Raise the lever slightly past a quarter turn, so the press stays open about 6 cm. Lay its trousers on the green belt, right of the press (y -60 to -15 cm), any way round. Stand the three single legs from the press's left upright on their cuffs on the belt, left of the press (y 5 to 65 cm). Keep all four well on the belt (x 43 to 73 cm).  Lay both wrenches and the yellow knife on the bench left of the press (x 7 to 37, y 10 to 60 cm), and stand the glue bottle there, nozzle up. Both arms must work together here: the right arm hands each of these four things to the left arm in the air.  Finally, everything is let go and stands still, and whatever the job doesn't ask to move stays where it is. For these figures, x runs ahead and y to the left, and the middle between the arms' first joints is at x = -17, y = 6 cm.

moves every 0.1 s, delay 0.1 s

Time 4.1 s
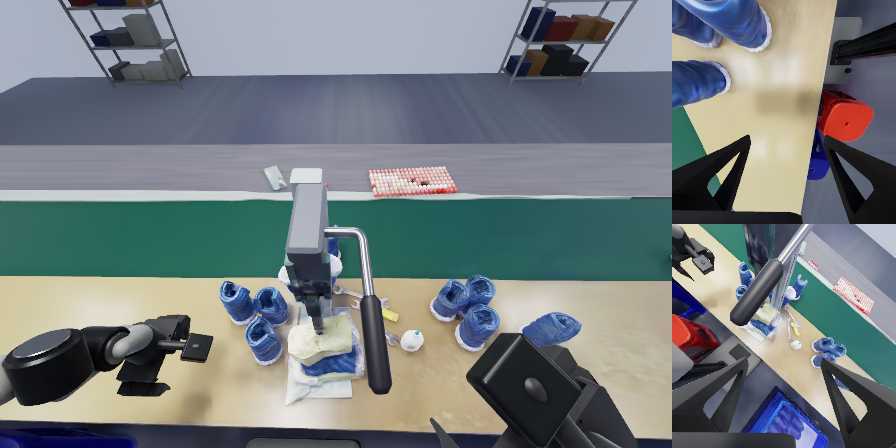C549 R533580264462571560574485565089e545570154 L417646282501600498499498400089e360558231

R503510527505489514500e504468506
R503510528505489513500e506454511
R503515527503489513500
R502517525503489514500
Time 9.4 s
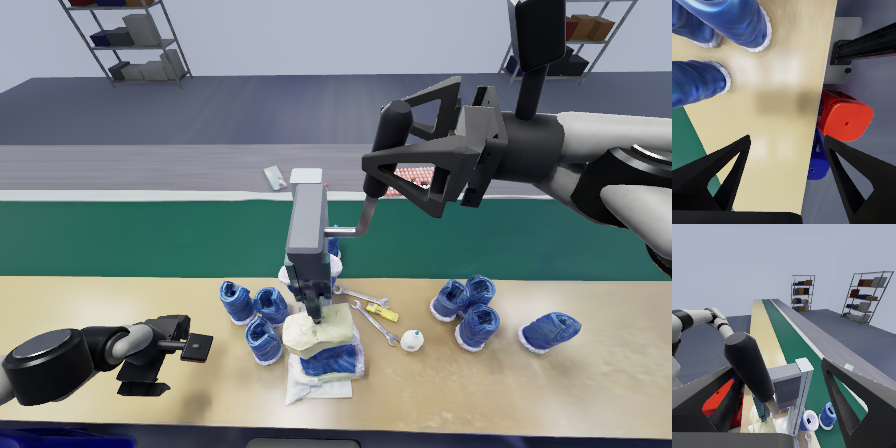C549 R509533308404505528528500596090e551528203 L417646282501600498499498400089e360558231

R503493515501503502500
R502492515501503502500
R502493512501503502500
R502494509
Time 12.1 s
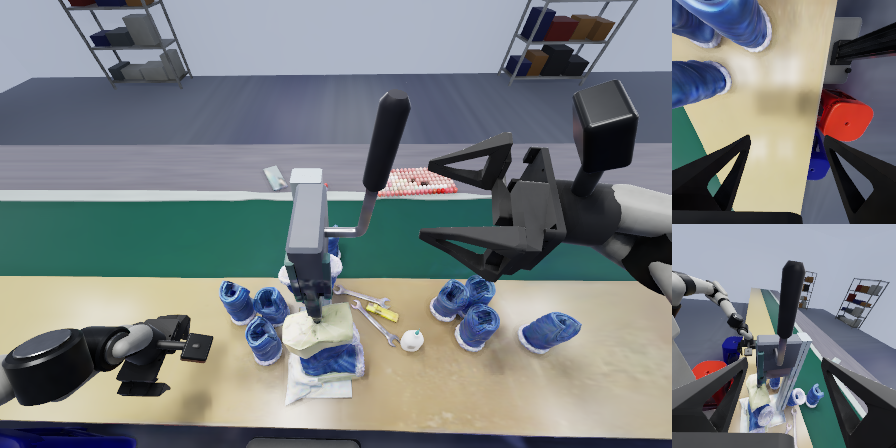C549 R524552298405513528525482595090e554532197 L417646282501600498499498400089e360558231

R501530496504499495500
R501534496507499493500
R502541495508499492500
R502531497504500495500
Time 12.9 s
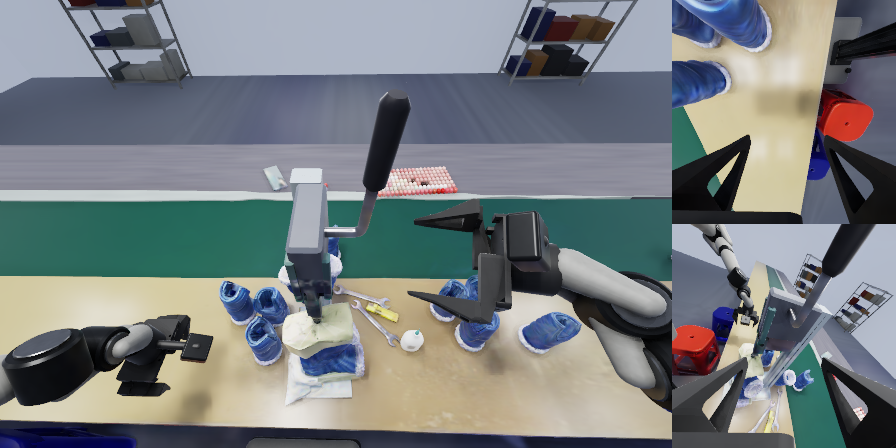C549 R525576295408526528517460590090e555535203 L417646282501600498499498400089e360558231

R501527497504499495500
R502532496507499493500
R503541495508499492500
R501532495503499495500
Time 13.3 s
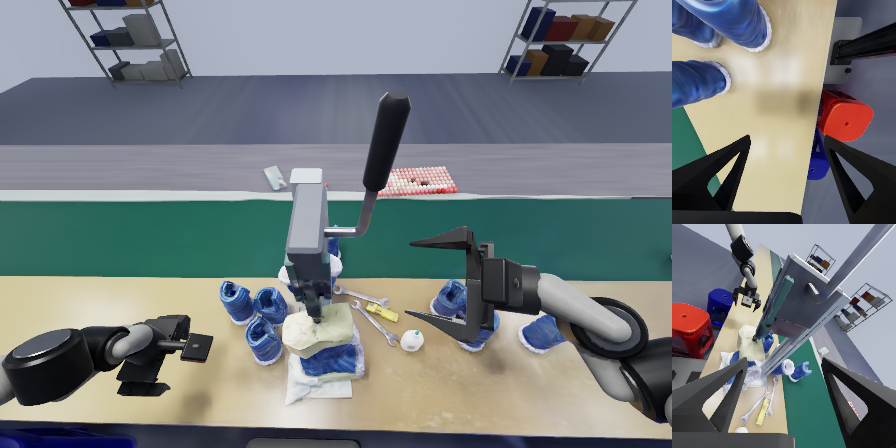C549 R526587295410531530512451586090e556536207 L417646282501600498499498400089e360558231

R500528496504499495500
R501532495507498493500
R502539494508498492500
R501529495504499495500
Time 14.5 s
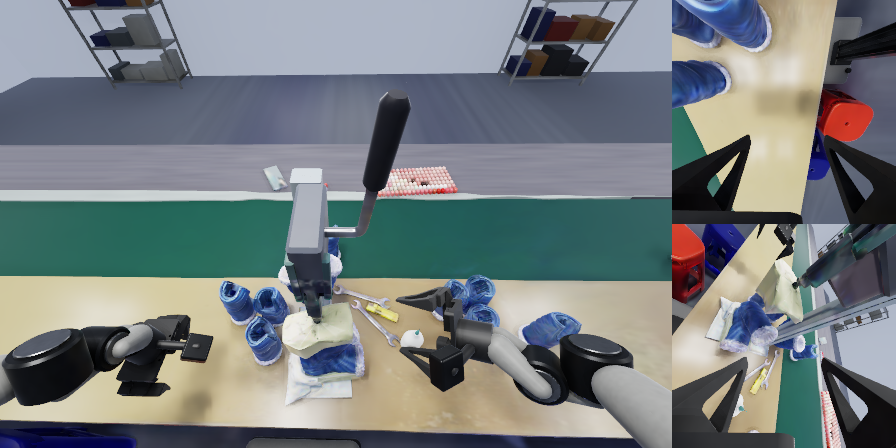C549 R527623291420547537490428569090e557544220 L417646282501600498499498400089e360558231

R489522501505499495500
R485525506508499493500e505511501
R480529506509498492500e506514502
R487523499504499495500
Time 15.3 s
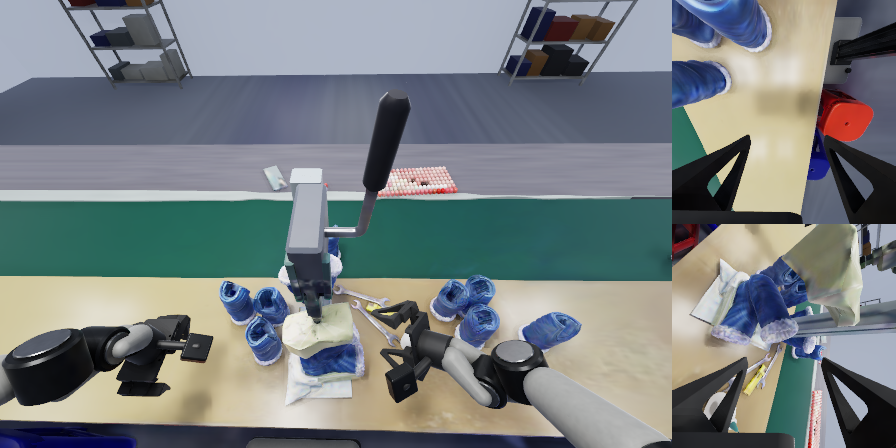C549 R518638296426553543477421557090e559551223 L417646282501600498499498400089e360558231

R490512499502499498500e506510497
R495510498501500498500
R498511496500500497500
R497508499502500497500
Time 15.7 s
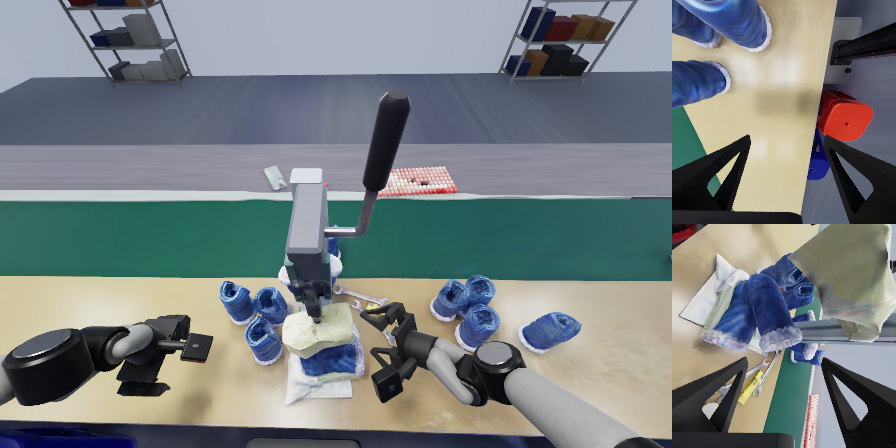C549 R516641296427553544474420555090e560553223 L417646282501600498499498400089e360558231

R494507500
R493508499501499499500
R495506498e505507496
R497503498e505505494
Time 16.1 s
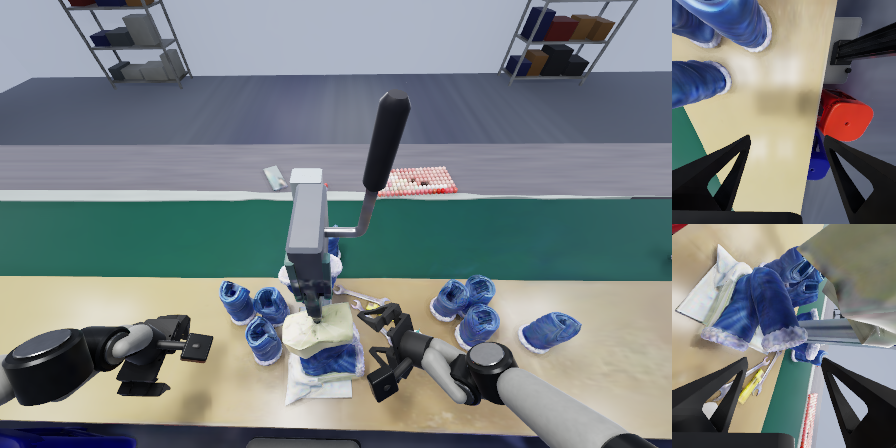C549 R513643297428553544473419552090e560555224 L417646282501600498499498400089e360558231

R501503496
R503505494
R502503496
R502504497
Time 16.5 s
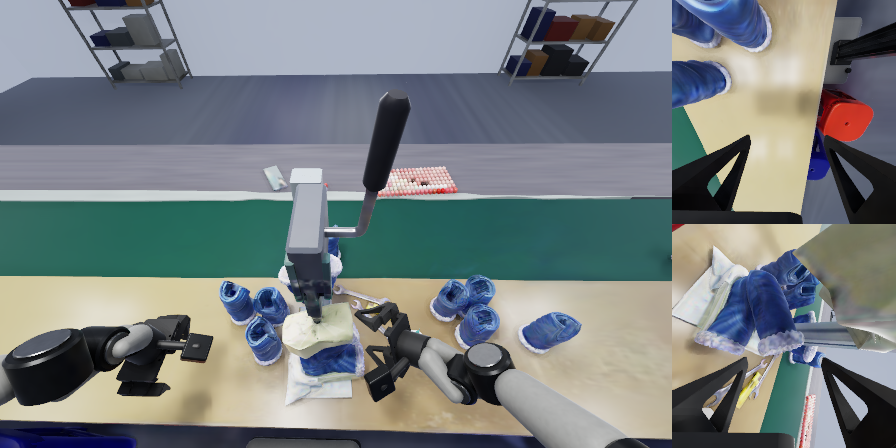C549 R513643297428553544473419552090e561556223 L417646282501600498499498400089e360558231

R502503498
hold
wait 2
R496503501
R493505503
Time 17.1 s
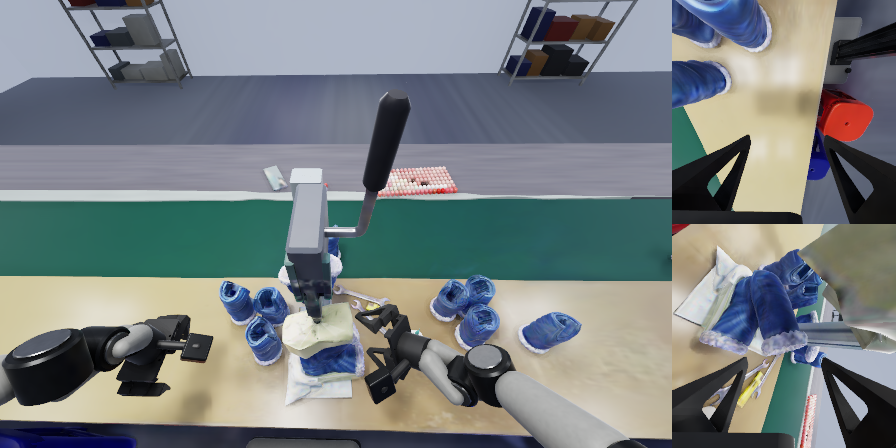C549 R513643297428554544472420553090e561556223 L417646282501600498499498400089e360558231

R486510505
R482512506500500500500
R485509505
R488506504
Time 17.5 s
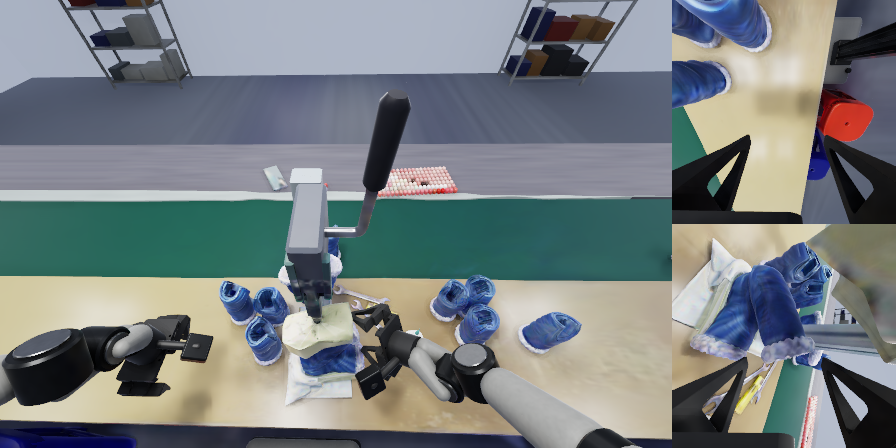C549 R509647299429555545471420552090e561559226 L417646282501600498499498400089e360558231

R489506504e503512501
R489506504e504513500
R491505503
R495507500
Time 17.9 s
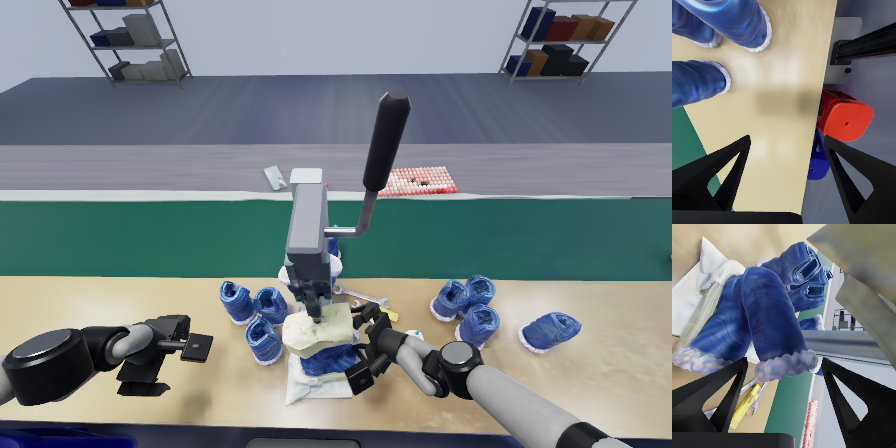C549 R505650300429555544472420553090e562563227 L417646282501600498499498400089e360558231

R493504504
R492503505
R492502505
R495501504
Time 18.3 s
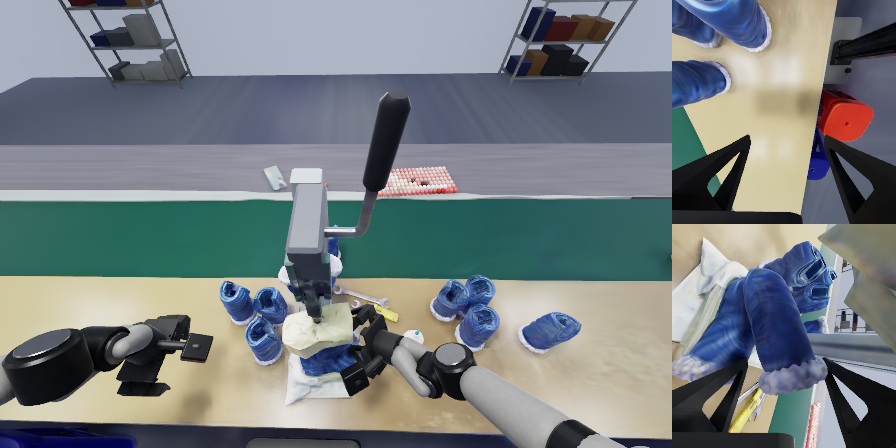C549 R503652300429555544472420553090e561564228 L417646282501600498499498400089e360558231

R498499504
R499498504
R500498504
R500498504e502503498
R500498504
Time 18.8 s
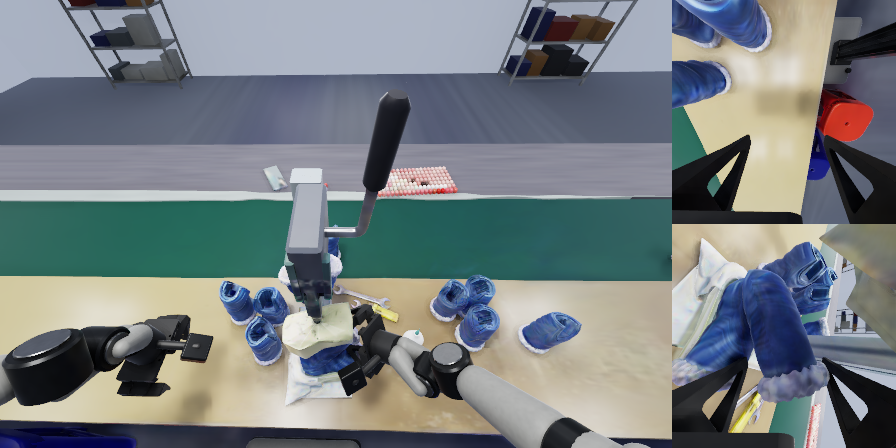C549 R503652301429554544472420553090e561565228 L417646282501600498499498400089e360558231

hold
R498501497
hold
hold
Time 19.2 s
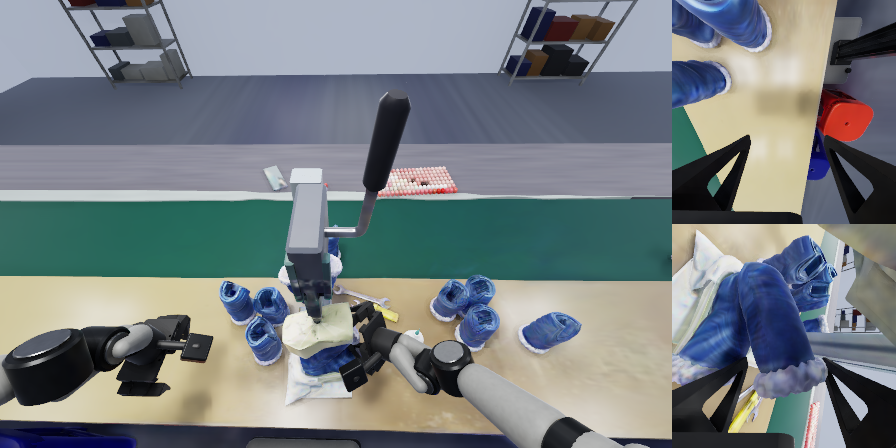C549 R503652302429554544472420553090e562565228 L417646282501600498499498400089e360558231

hold
hold
hold
R500499502
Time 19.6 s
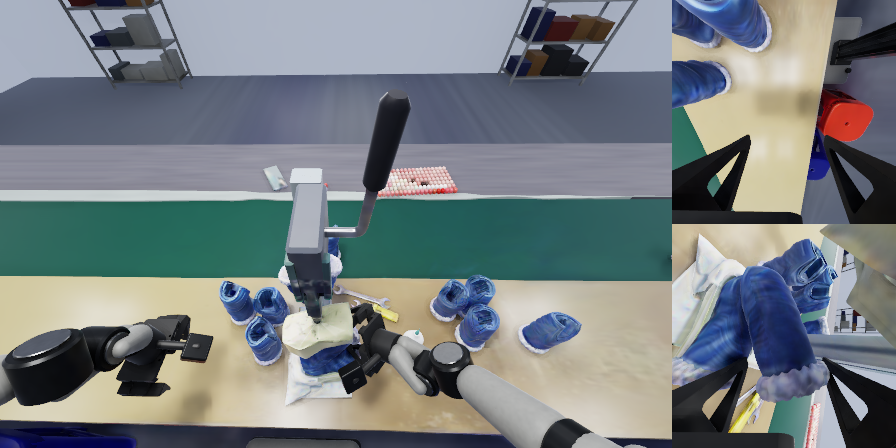C549 R502652301429554544472420553090e562565228 L417646282501600498499498400089e360558231

R501499502
hold
hold
hold
R500500500500500499460
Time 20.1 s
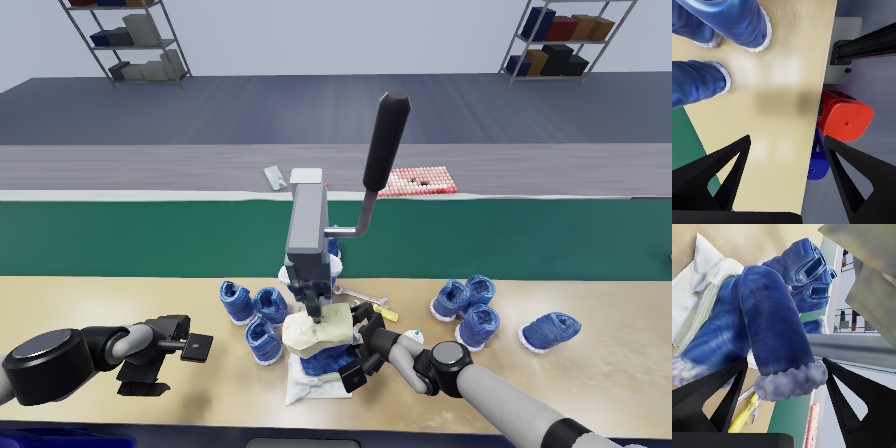C549 R502652301429554544472420553090e562565228 L417646282501600498499498400089e360558231

R500500500500499499460
R501502499499500499460
R500502498499500500460
R500501498499500500460
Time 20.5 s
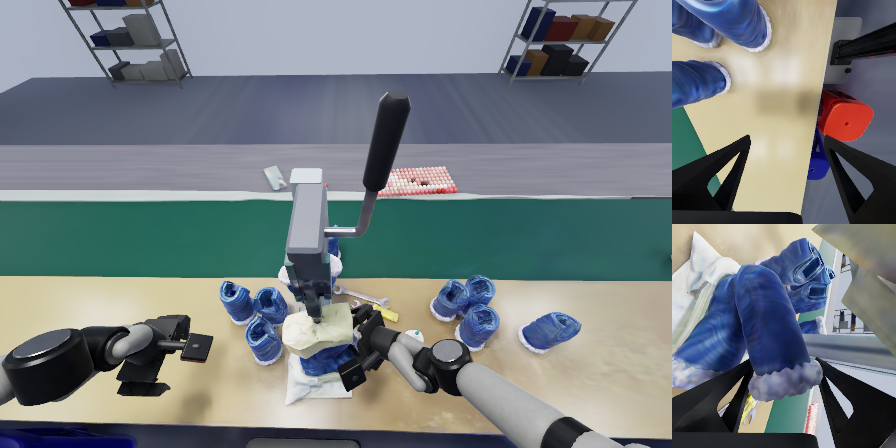C549 R502651302428554544471419552073e562565228 L417646282501600498499498400089e360558231

R500501498499500500460
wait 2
R505498499
R510494499
R522486500
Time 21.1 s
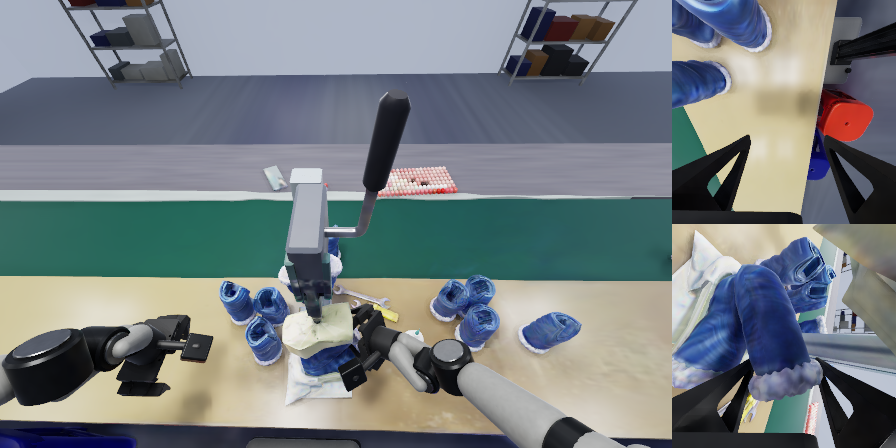C549 R504651301429555544471420552073e562564227 L417646282501600498499498400089e360558231

R530479502
R538472506495500498490
R540464514490500497490
R541457520487499496490
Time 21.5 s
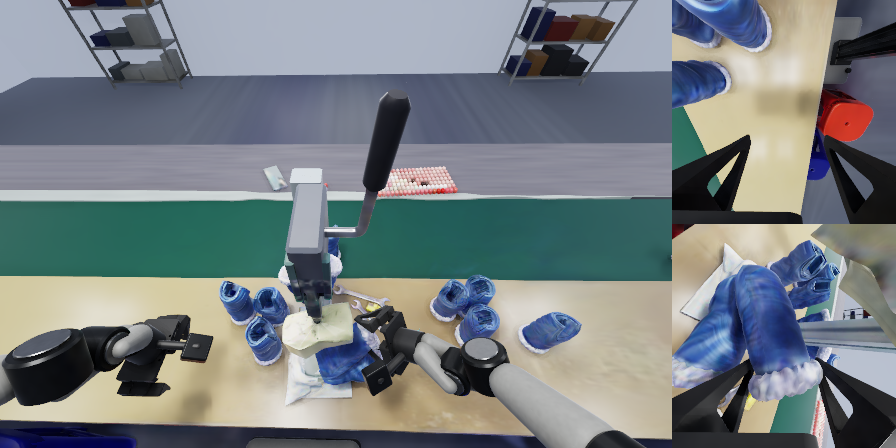C549 R519643300431564534467430564073e562558224 L417646282501600498499498400089e360558231

R541457520485499496490
R540459517484499496490
R537459518484499496490
R531463520485499497490
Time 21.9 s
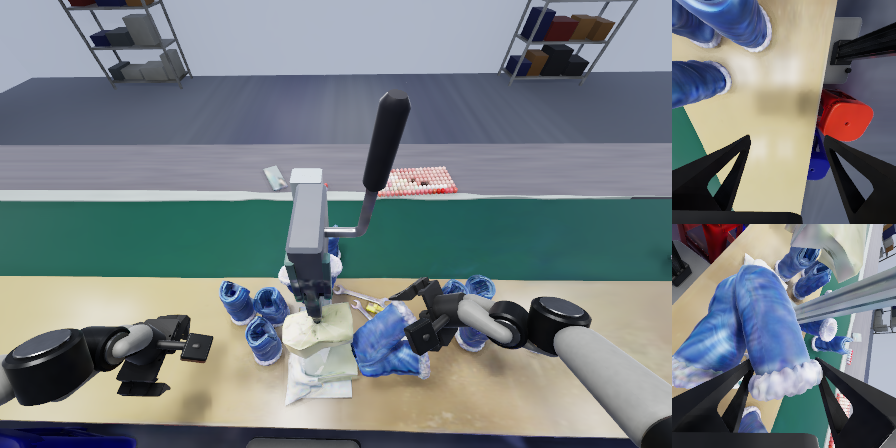C549 R535632303435575516462451578073e561555226 L417646282501600498499498400089e360558231

R526467522485500498490
R514479524491507503490
R505489527498515507490
R501499528501520508490
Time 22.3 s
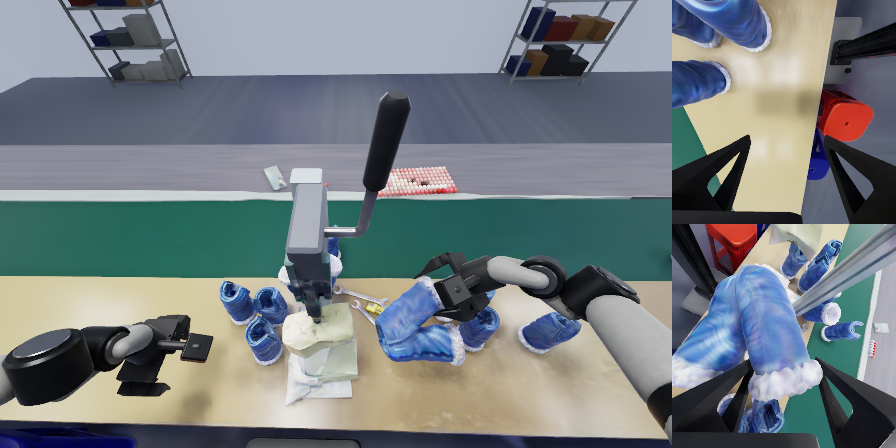C549 R544624311436576509469463588073e560555231 L417646282501600498499498400089e360558231

R498502529501520508490
R498506527499520507490
R495505528499519508490
R495503529500519508490
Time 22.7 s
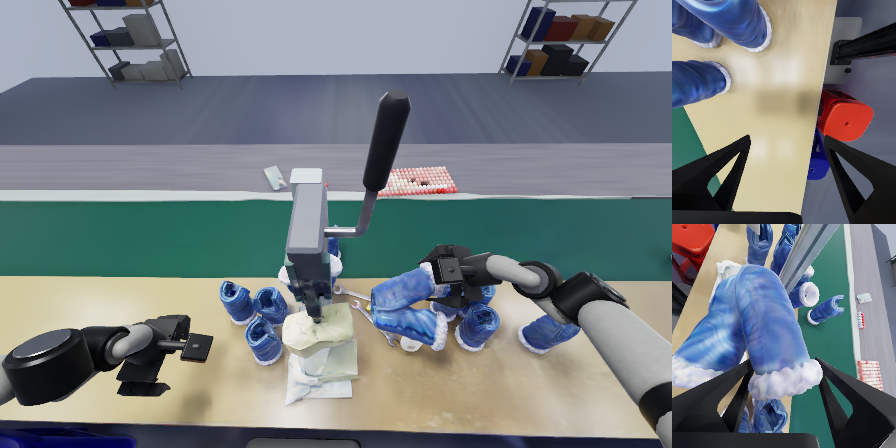C549 R545627320434571526498465593073e560557231 L417646282501600498499498400089e360558231

R496504529501520508490
R497504528500520508490
R497504529500519508490
R497505528500519508490
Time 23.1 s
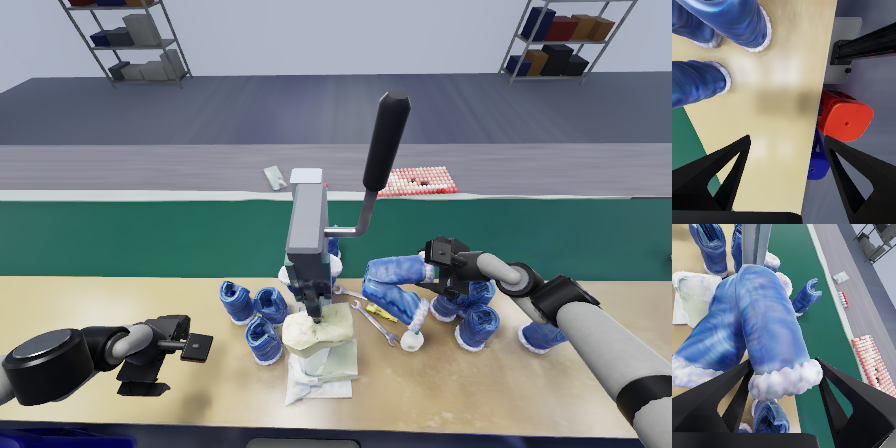C549 R546630331438565544530468590073e559559233 L417646282501600498499498400089e360558231

R496505527500520508490
R497507526500520507490
R498507526500520507490
R498508525500520507490
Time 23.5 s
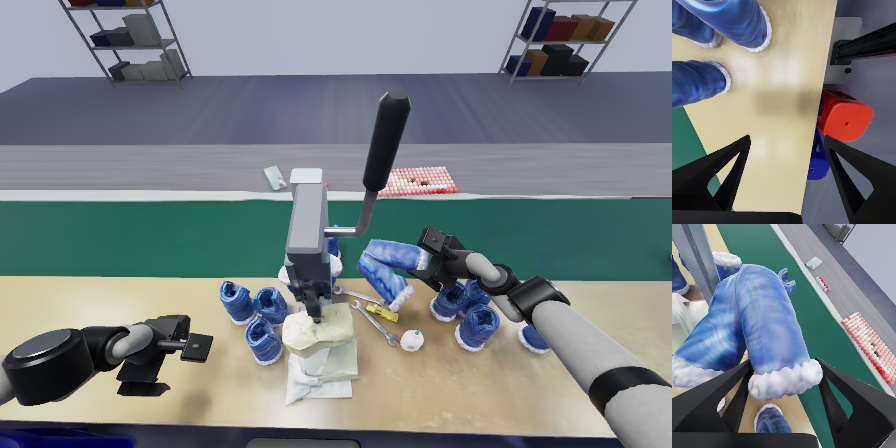C549 R546634339445561557553473580073e558561235 L417646282501600498499498400089e360558231

R497509523499519507490
R498511522499519507490
R498511522500520508490
R499513521500520507490
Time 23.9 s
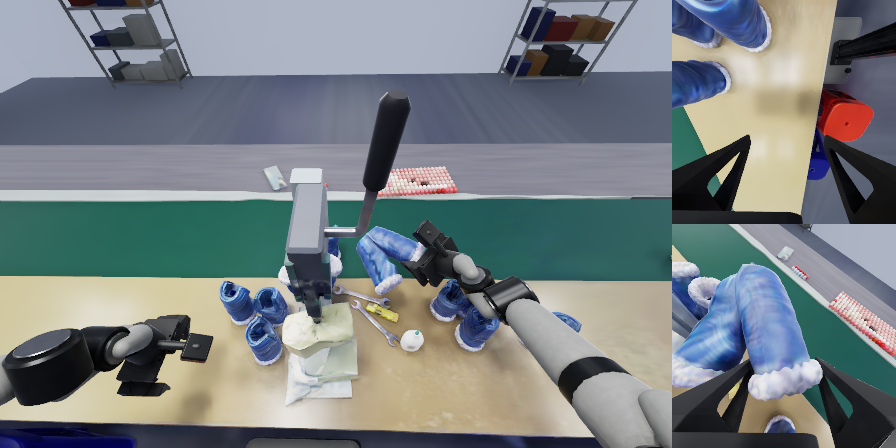C549 R547640345456558568574481564073e557565238 L417646282501600498499498400089e360558231

R499511521500520507490
R500512521500520507490
R501513520500520507490
R501514518499520507490
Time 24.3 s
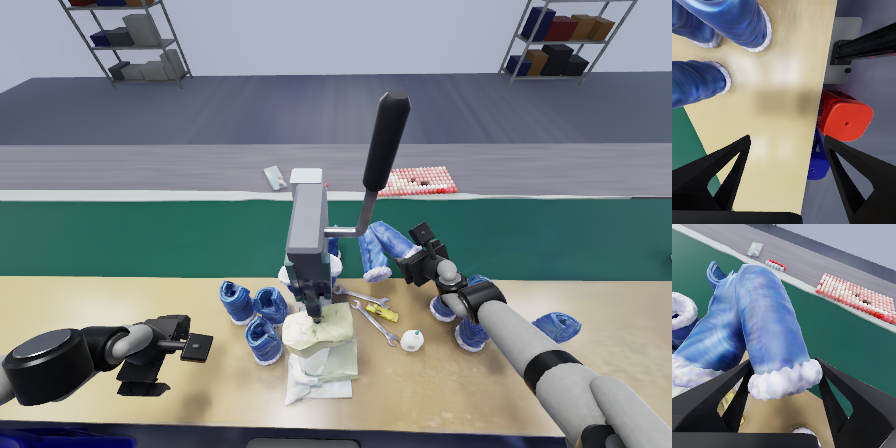C549 R546649352471557577591492540073e555572242 L417646282501600498499498400089e360558231

R503515517499521507490
R503516517499521507490
R502517516499520507490
R501518515499520507490
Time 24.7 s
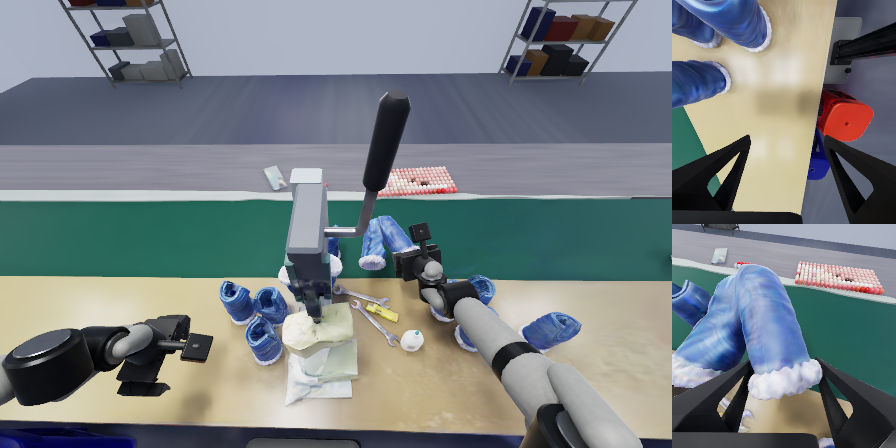C549 R548656357487556582599502514073e550579247 L417646282501600498499498400089e360558231

R502518515499520507490
R501519515498521507490
R501519515498521507490
R499519514498520507490
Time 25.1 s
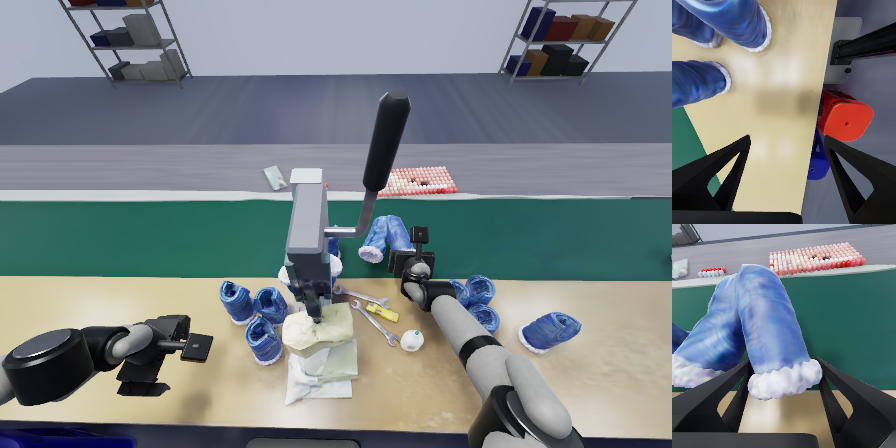C549 R550664361503558581599510490073e544586252 L417646282501600498499498400089e360558231

R499518514499520507490e467513522
R498510509499513505490e476504516
R496506508500506502490
R498504508501503501490
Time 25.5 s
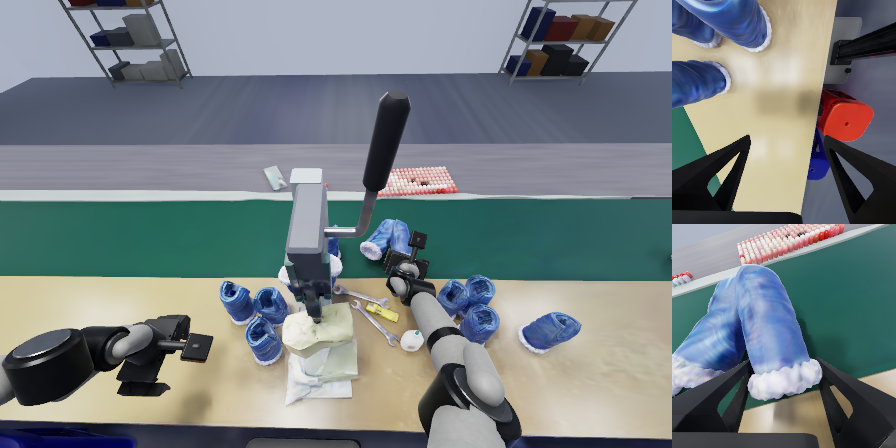C549 R550672363512562578595516472073e535592258 L417646282501600498499498400089e360558231

R501507506501504500490
R498508504501503501490
R497506505
R498505504501502501490e482500510
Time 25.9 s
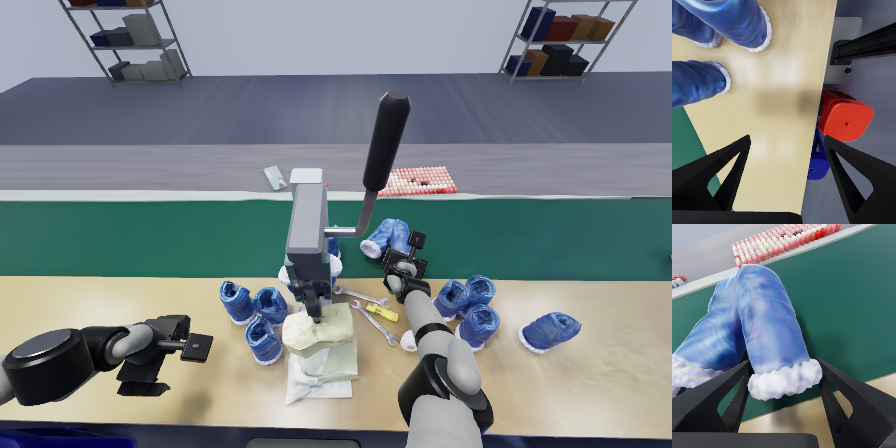C549 R550675365514561578594516470073e530593261 L417646282501600498499498400089e360558231

R499503504e481499510
R497502505501502501490
R497499508502502501490
R495501505
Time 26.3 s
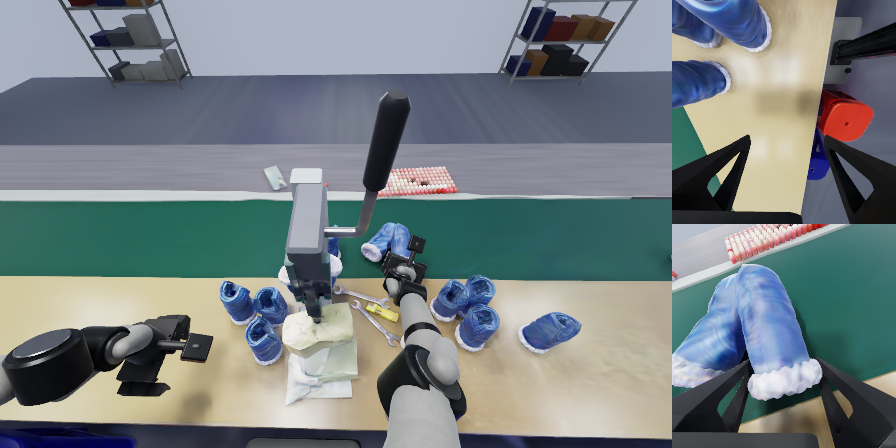C549 R551677366516560578593517468073e525594263 L417646282501600498499498400089e360558231

R498501501
hold
hold
hold
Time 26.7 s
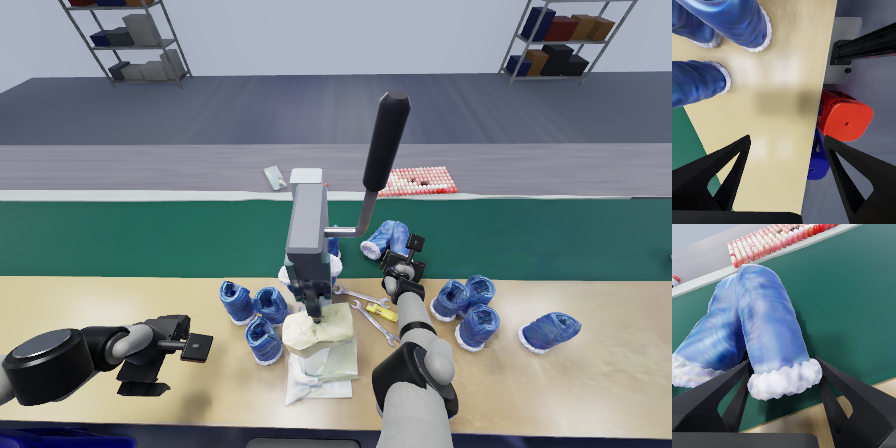C549 R551678365516560578593517467073e524594264 L417646282501600498499498400089e360558231

R499498502
R499498502
hold
hold
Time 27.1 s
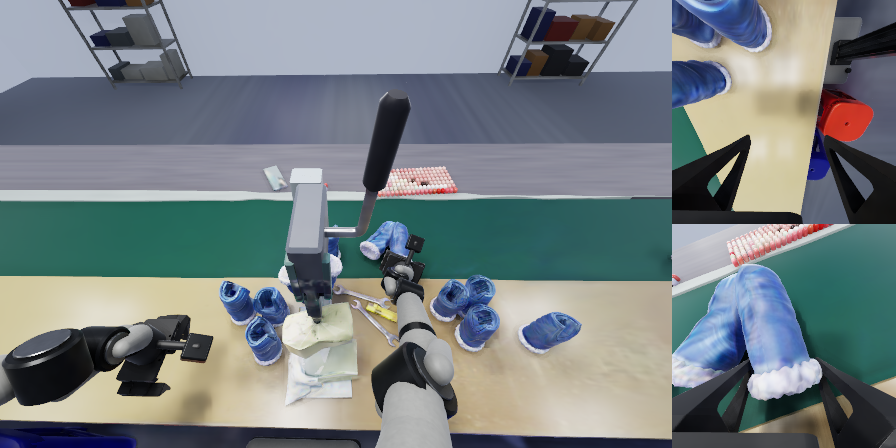C549 R550678365516561578593518467073e524594264 L417646282501600498499498400089e360558231

hold
hold
hold
hold
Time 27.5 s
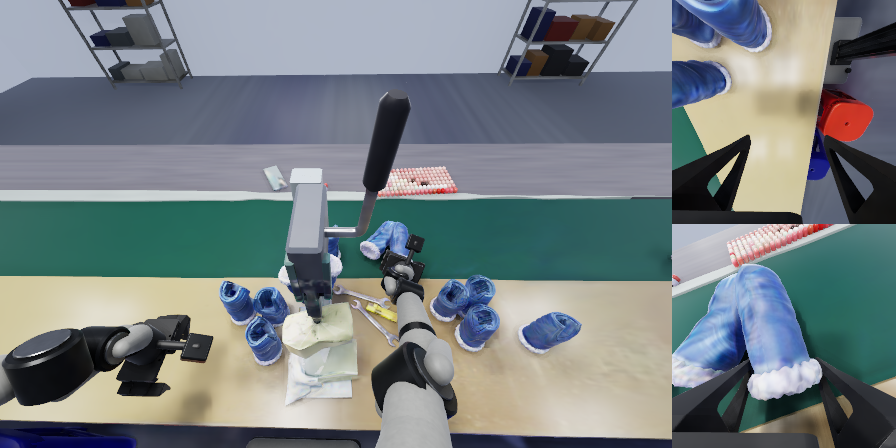C549 R550678365516560578593518467073e524594264 L417646282501600498499498400089e360558231

R500500500500500500518
R500500500500500500518
R500500500500500500517
hold
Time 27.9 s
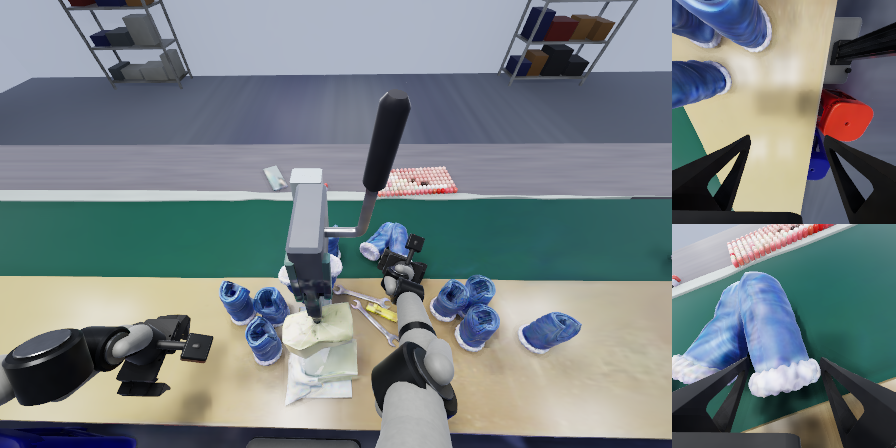C549 R550678366516560578593518467088e524594264 L417646282501600498499498400089e360558231

hold
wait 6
R499495495 L500500502501499499500
R499489491 L500500503501498497500
R503476487 L500500505502496495500
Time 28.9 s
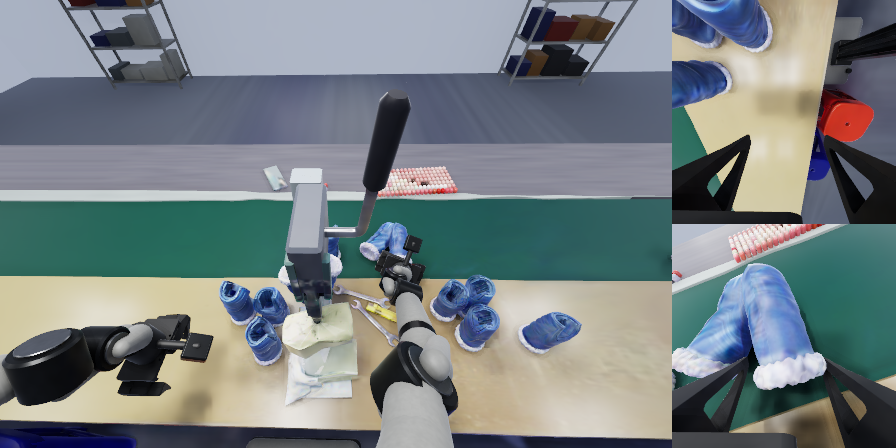C549 R546679363513563577593518469088e527591262 L417646283503600500500500400089e360558231

R511465484502503498500 L500501506502494493500
R512464481502503498500 L501501508503493491500e499491494
R509469480 L501502510504492489500e500489493
R502470478500498499500 L497499514505490490500
